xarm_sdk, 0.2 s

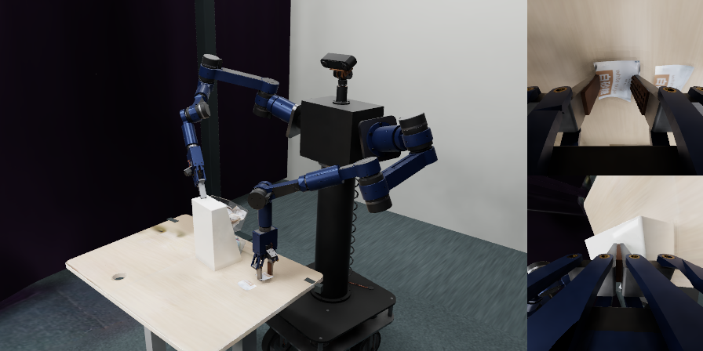R 556 -110 265, 16 62 -76, -20 -74 -65, 0. L 466 152 16, 0 0 -100, 100 4 0, 39. Base. Camera 1344 1296 923, -57 -75 -34, -80 61 0
right.set_servo_cartesian([556.1, -109.5, 265.1, -139.8, 0.0, -14.8])
right.set_gripper_position(0)
left.set_servo_cartesian([465.7, 151.8, 16.1, 180.0, 0.0, 92.5])
left.set_gripper_position(445)
base.move(0.0, 0.0, 0.0)

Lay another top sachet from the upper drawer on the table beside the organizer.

right.set_servo_cartesian([556.1, -109.6, 265.1, -139.7, 0.0, -14.8])
left.set_servo_cartesian([465.5, 151.6, 16.2, 180.0, 0.0, 92.5])
left.set_gripper_position(604)
base.move(0.0, -0.2, 0.0)
